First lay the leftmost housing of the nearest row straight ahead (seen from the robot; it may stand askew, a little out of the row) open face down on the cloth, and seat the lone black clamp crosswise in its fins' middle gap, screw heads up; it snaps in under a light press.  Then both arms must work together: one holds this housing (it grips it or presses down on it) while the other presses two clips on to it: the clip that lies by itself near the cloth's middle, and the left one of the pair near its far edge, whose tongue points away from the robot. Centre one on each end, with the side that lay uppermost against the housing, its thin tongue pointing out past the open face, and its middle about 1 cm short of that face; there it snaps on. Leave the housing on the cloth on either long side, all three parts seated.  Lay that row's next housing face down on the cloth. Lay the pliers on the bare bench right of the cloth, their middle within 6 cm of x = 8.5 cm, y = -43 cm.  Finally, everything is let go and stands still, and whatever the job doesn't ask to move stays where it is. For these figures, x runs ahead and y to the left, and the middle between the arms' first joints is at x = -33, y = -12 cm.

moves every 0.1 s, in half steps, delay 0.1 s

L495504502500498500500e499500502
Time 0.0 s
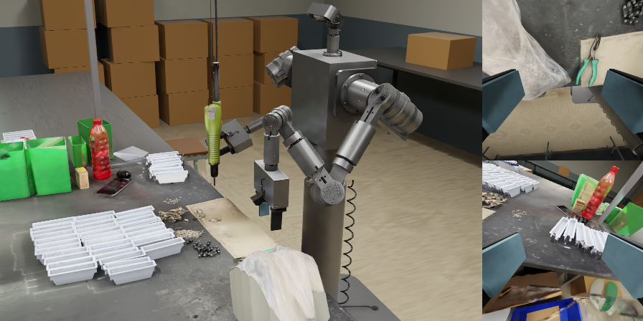C520 R469683791413537467455471584083e588659845 L523672597500600501467499594082e564646592

L481514506499492502500e498504506
L461526513499486504500e493506512
L444538518496480505500e489506519
L428548520493476508500e486508527
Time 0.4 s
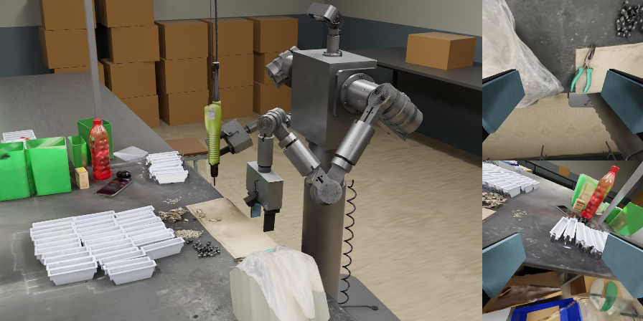C520 R469683791413537467455471584083e588659845 L516675600497600500460499592082e562647594

L417556523488476510500e484510532
L411560522484476515500e482510536
L406562523480478518500e484510539
L402560523479484522500e482510542
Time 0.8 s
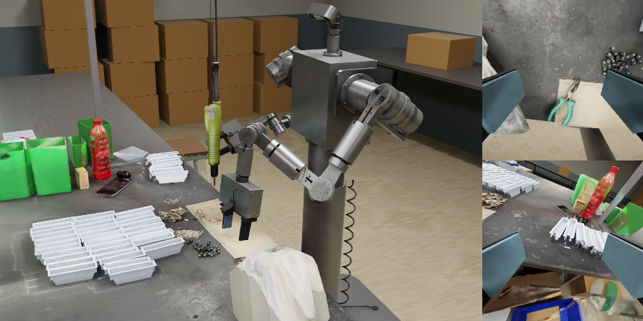C520 R469683791413537467455471584083e588659845 L495686605486598488443502582082e558648602

L399550524477490528500e483510545
L402542528476496530500e486508544
L407532538476504530500e486506544
L413522545478510530500e487504542
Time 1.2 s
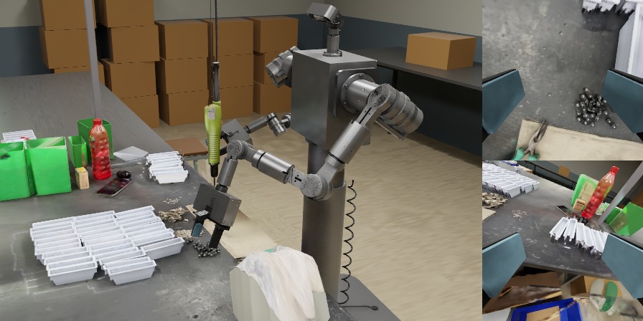C520 R469683791413537467455471584083e588659845 L472696612465589470438502578082e554649611

L422514550481512529500e490504539
L436508551483514523500e491502535
L450504548487516519500e494502528
L467504537493512514500e497502520
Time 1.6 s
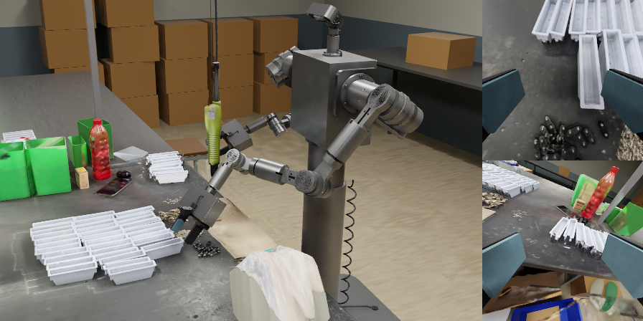C520 R469683791413537467455471584083e588659845 L455697624444574464446500584082e551650619

L484504520495506507500e498502510
L495504502e499500504
L500504494
L502504494
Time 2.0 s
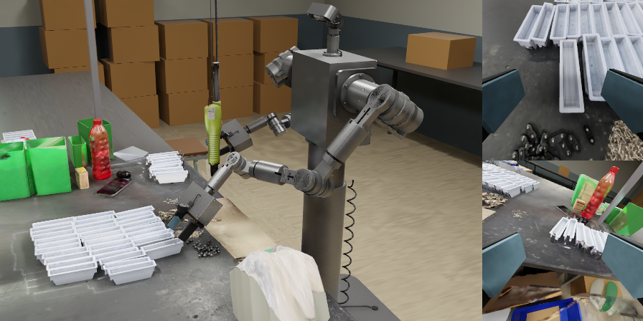C520 R469683791413537467455471584083e588659845 L451697629439571465450499586082e551650622

L502504494
L502504494
L503504492
L501502496
hold
R500500500500500500468 L498510495500500500460
R500500500500500500467 L494516493500500500460
R500500500500500500483 L496514494500500500460
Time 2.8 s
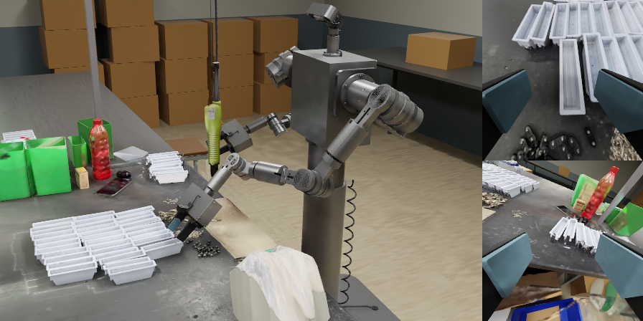C520 R469683791413537467455471584061e588659846 L451699628438570465450500587058e551650622

Re484494526 L496512494500500500466e506512524
Re483494530 L495512496501500498479e507514528
L498514499501498498493
L496510499
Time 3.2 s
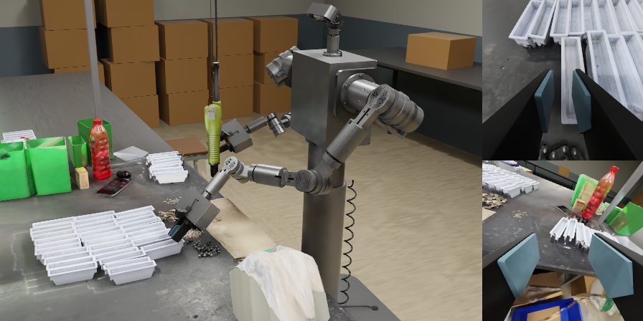C520 R469683791413537466455471584052e587659848 L449701627439570464450500586018e552652625

L497510497
L497510497
L499508497
Re491496514 L498504499
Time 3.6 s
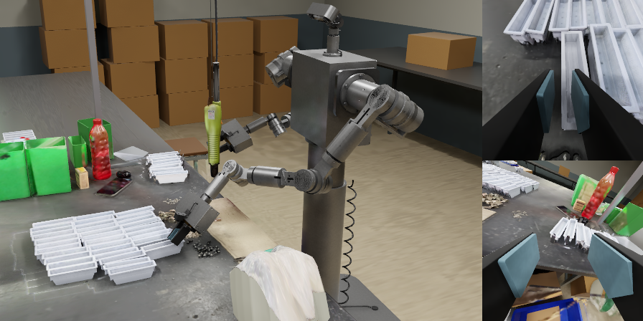C520 R469683791413537467455471584052e586658849 L449704627439571464450500586016e552652626

Re491496514 L498506499
L498506499
L498506499
L500506500
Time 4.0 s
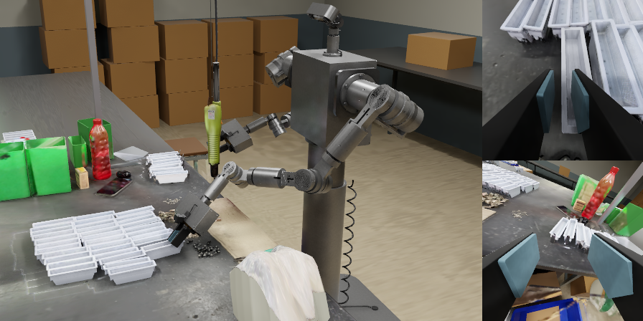C520 R469683791413537466455471584052e585658850 L449705627439571464450501586016e552652626

L501504498
L499504497
L500506500
L500506500
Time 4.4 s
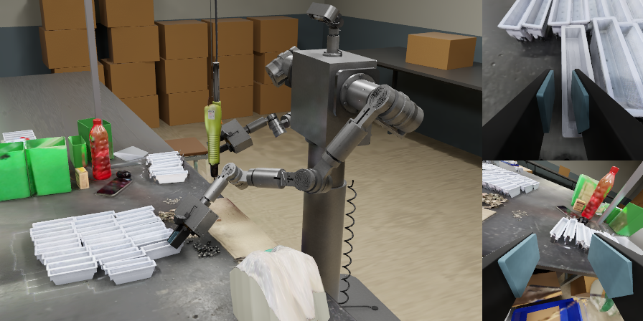C520 R469683791413537467455471584052e585658850 L448706626439571464450500586016e551651627

L500504500
L500504500
L498504499
Re492498510 L498504499
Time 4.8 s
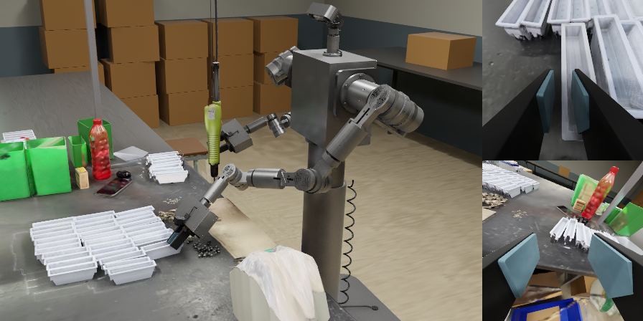C520 R469683791413537466455471584052e585658851 L448707626439571464450500586016e551651627

Re491498512 L500506500
L500504500
hold
hold
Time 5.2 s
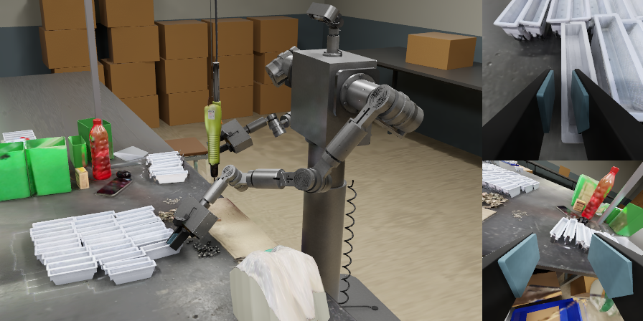C520 R469683791413537466455471584052e584658852 L448707626439570464450501586016e551651627

hold
hold
L500500500500500500495
L500500500500500500495
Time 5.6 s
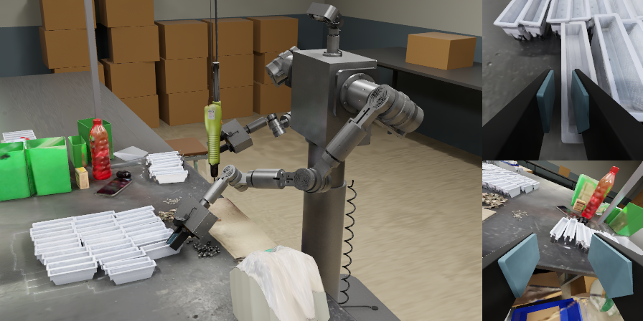C520 R469683791413537466455471584052e584658852 L448707626439570464450501586015e551651627

L500500500500500500493
L500500500500500500494
L501500498500500500495
L501500498500500500495
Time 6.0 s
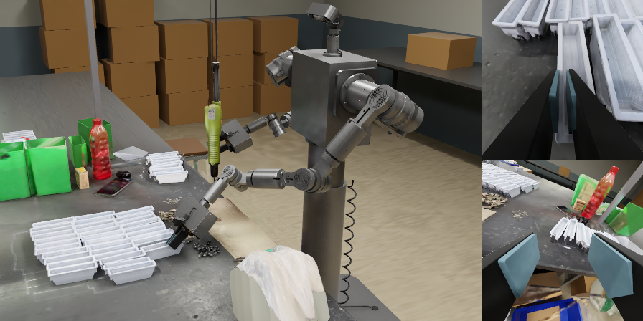C520 R469683791413537466455471584052e584658852 L448707627439570464450500587005e551651627

hold
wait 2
L513474500500500500505
L525448503
L526440503
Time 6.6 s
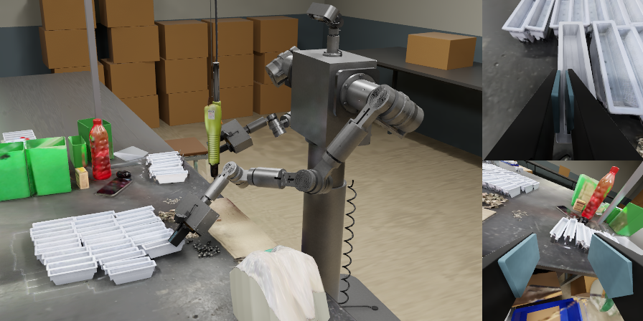C520 R469683791413537466455471584052e584658852 L450703626439570464449500586004e552652626

L527440502
L525440503
L525442503
L514468503e505506504
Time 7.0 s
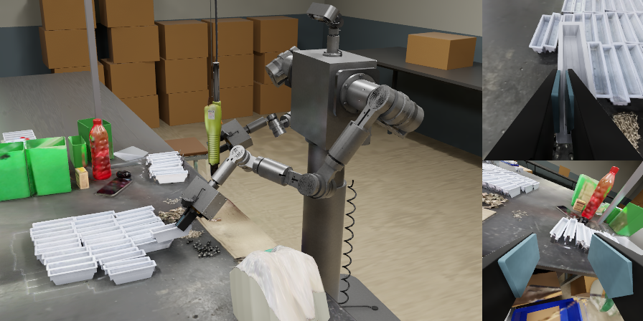C520 R469683791413537466455471584052e584658852 L456690626439570464449500586004e554654622

L502492501e503506510
hold
hold
hold
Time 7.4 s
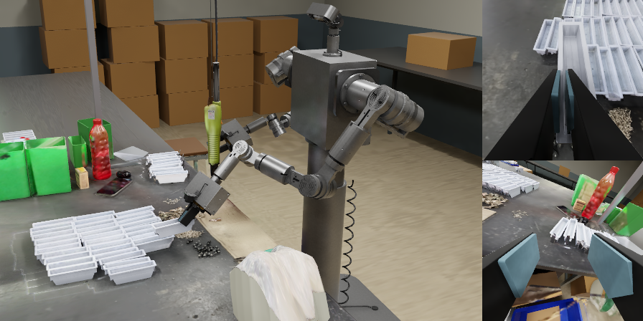C520 R469683791413537466455471584052e584658852 L457687627439571464449500586004e556655622

L500508504508500503500e507506494
L504524512528498510500e527520474
L514534520551496519500e551534449
L527528525568494523500e573540431
L538508529578494525500e588538424
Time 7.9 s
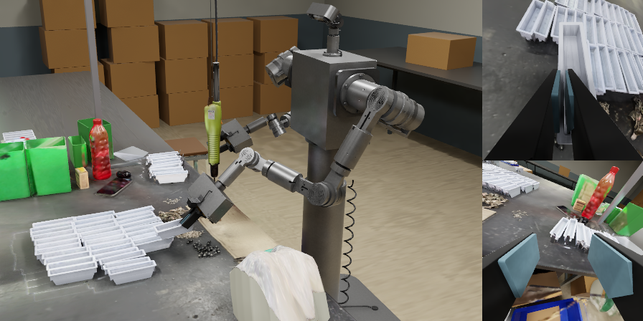C520 R469683791413537466455471584052e584658852 L459692631431571484450469581004e563659615

L548482533577494522500e592528425
L553462530570494518500e584516435
L547458524557498513500e570508449
L531472514534500506500e542502468
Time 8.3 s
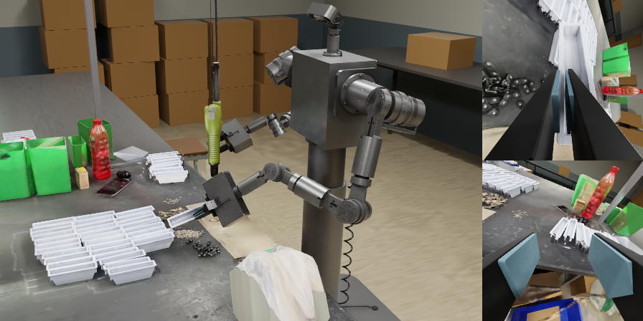C520 R469683791413537466455471584052e584658852 L468686639421558520456424547004e580665601

L513490500512498502500e515500488
hold
hold
hold
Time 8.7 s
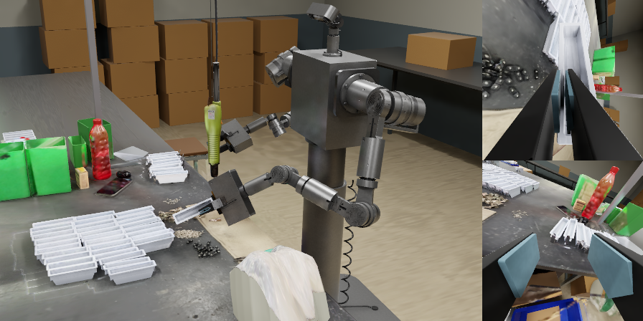C520 R469683791413537466455471584052e584658852 L471684640420554525457418539004e585665597

hold
L499500502e499498497
L499502504504502501500e503500499
L500504506507502505500e512506502
L500506513510500508500e516508502
L501510515512502507500e521508501
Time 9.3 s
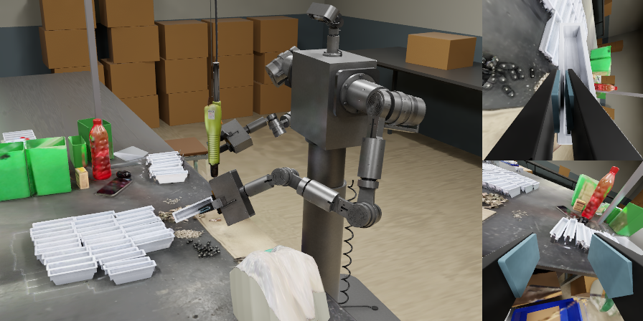C520 R469683791413537466455471584052e584658852 L471684642418550528460415535004e587666597

L505512517516502508500e525510503
L508510518517502511500e531512503
L512512519519502511500e535512504
L516510519521502512500e537512505
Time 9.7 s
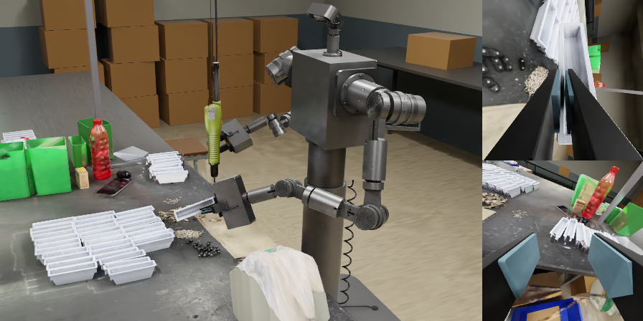C520 R469683791413537466455471584052e584658852 L472685646415539536468409525004e593668598

L523512519521504512500e539512504
L527510519523504513500e541510505
L534506517525504513500e543510505
L539506516524506515500e543508505
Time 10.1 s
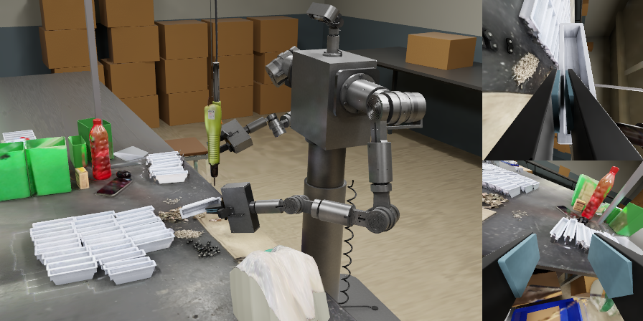C520 R469683791413537466455471584052e584658852 L477686650413522544479403508004e601671599

L544506514523506513500e543506505
L549502512521506512500e543506505
L552500511521506512500e542504507
L554500509522506510500e538502506
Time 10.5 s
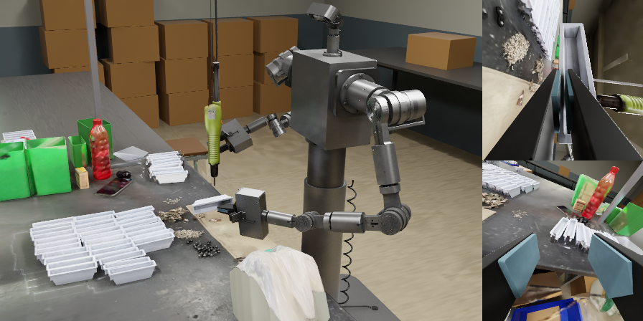C520 R469683791413537466455471584052e584658852 L486685652413504550490401491004e611672600

L555498508520506510500e537502505
L551498506518506509500e533500504
L547496505516504508500e528500504
L544496503514504507500e525500503
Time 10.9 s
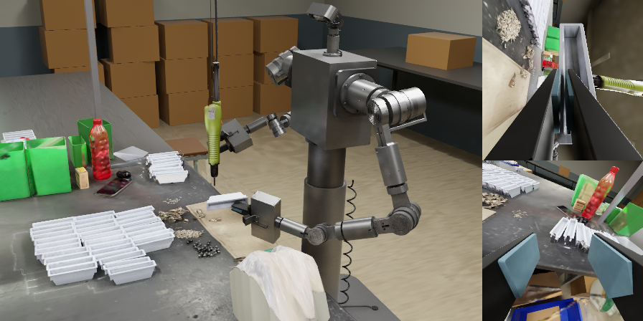C520 R469683791413537466455471584052e584658852 L498684653416489553498403476004e618673601

L535498502511504506500e518500503
L525500503508504503500e515500501
L514498503e508500501
L506500502e504500500
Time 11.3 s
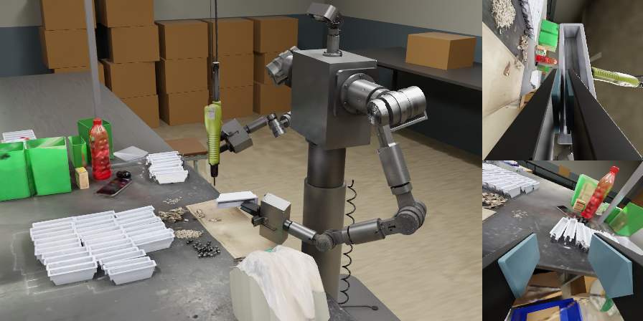C520 R469683791413537466455471584052e584658852 L504683653418482554501405469004e622673602

hold
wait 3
R500502496498500499500e499502497
R501506485492500497500e496506494
R500512470486502493500e490512488
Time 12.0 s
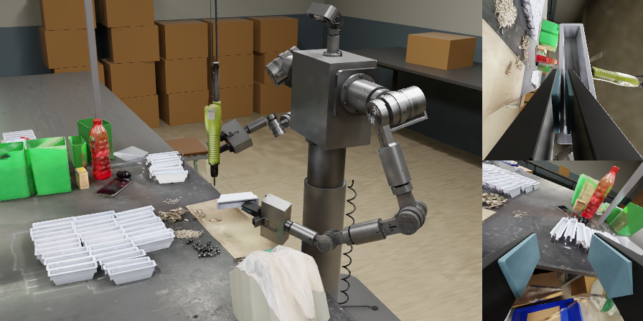C520 R469683791414537466455472585052e584658851 L505684653418482554501405469004e622673602

R500518455478502490500e484520479
R501518439473502488500e482524474
R502520426470504484500e476528468
R503520412464502482500e471532464
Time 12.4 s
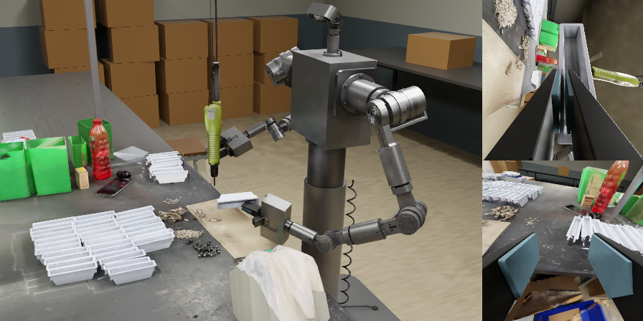C520 R470688779416538461455492589052e580663847 L505684653418482554501405469004e622673602

R505518400460502481500e467532458
R507514389459502478500e462534452
R511510378459500478500e457532448
R515504369458498476500e453530444
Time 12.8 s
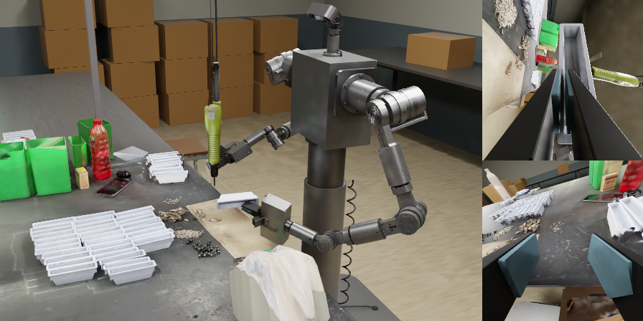C520 R471692757422538450458528587052e572670837 L505684653418482554501405469004e622673602

R518498366458496474500e449528441
R521490363460496475500e446524437
R525484362463496473500e443520434
R529478364465494474500e443514434
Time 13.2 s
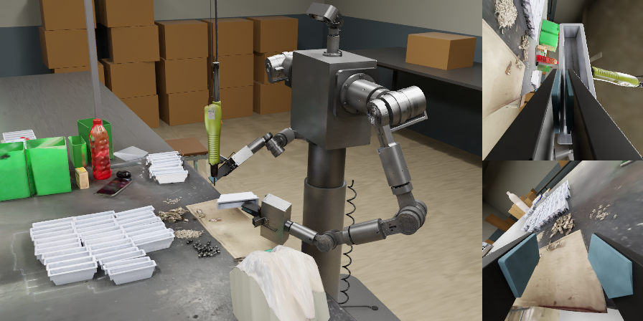C520 R476692727431536437467561572052e561675824 L505684653418482554501405469004e622673602

R532476369467494475500e445510435
R535472377470494476500e445504435
R537470384474492478500e446500437
R538470392476492478500e450494439
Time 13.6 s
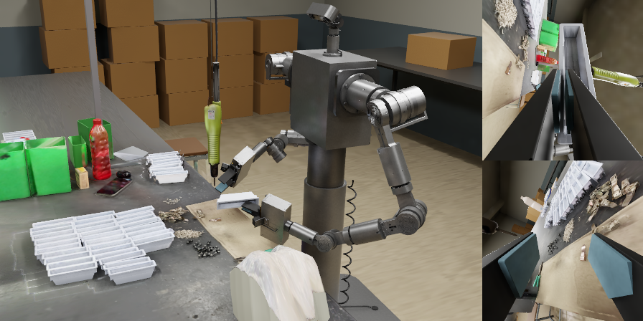C520 R484687699441532426479583552052e549677810 L505684653418482554501405469004e622673602

R538470403480494480500e453492442
R536474413485494484500e456488445
R532474425486494486500e460486451
R528476436488496487500e465486457
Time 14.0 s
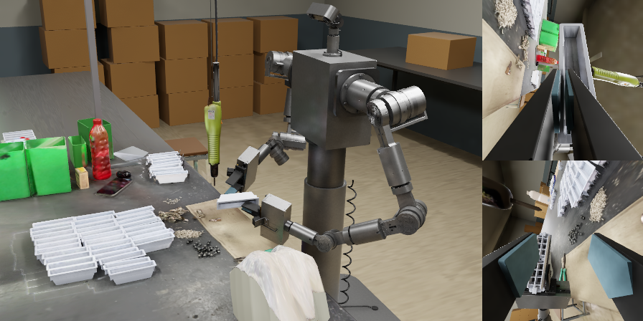C520 R492682678449529419491592539052e540675798 L505684653418482554501405469004e622673602

R524480447491496490500e470486461
R520484456492496493500e476486468
R514488467494498493500e482488474
R511490476498500495500e486490480
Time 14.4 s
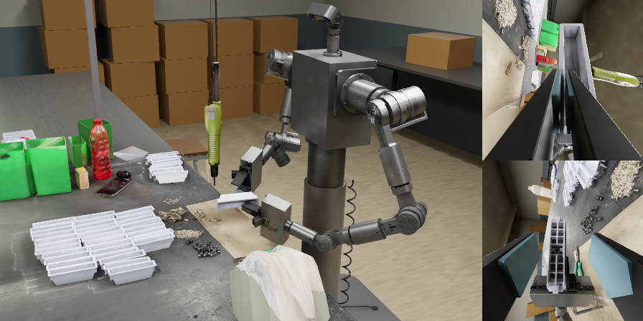C520 R497679668454527416498595532052e534673790 L505684653418482554501405469004e622673602

R505494487e492494488
R502498494e497498497
hold
hold
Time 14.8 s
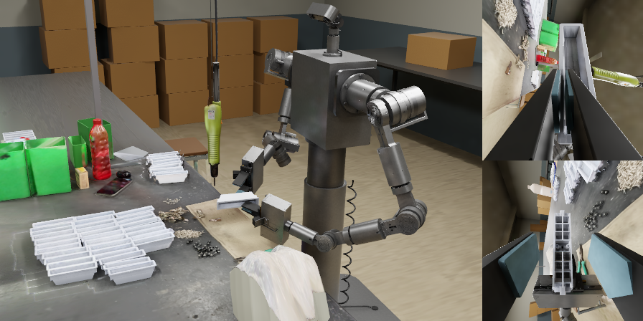C520 R498678665454528415499595531052e532671788 L505684653418482554501405469004e622673602

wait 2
R498502489e494496493
R489510466497500501500e480484473
R482512451497502503500e472476460
R484508462e477478464
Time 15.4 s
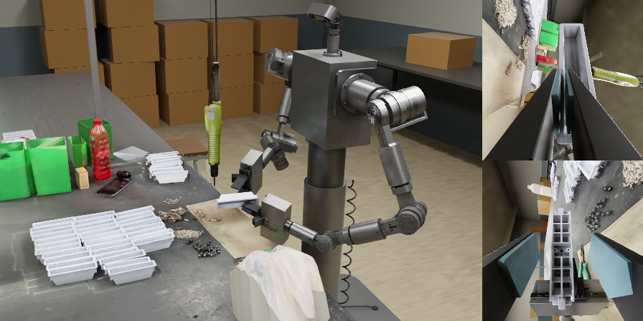C520 R497680660454527416500595530052e529670785 L505684653418482554501405469004e622673602

R493500485e490490486
hold
hold
hold
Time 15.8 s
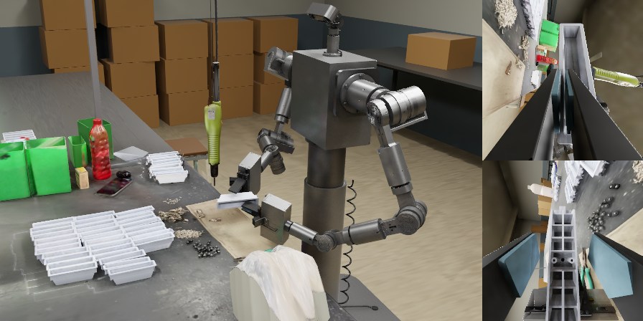C520 R495680657453526416499595530052e527667781 L505684653418482554501405469004e622673602

hold
R500500500499500502494
R500500500499500502494
R500500500500500500489
R500500500500500500489
R502500501500500500489
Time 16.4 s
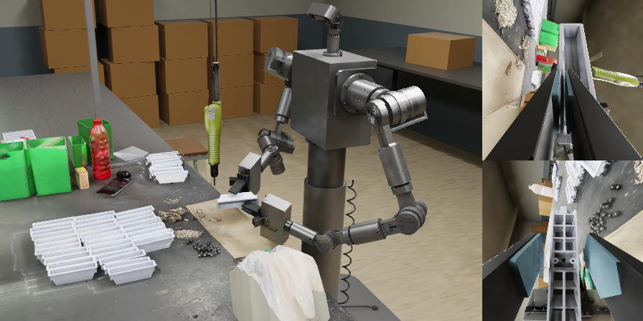C520 R495680657453526416498595530041e527667781 L505684653418482554501405469003e622673602

R500500500500500500489
R501500498500500500489
R500500500500500500489
R500500500500500500489
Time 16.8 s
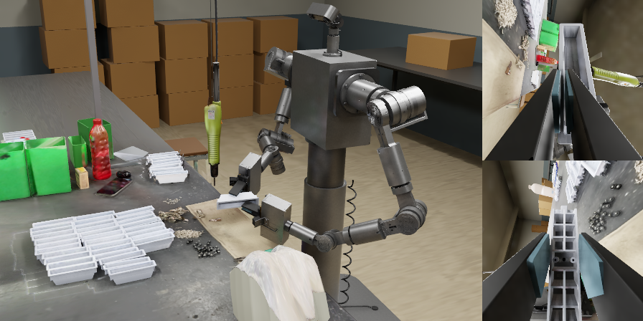C520 R496680657453526416498595530026e527667781 L505684653418482554501405469003e622673602

R500500500500500500489
R500500500500500500494
R500500500500500500494
R500500500500500500494
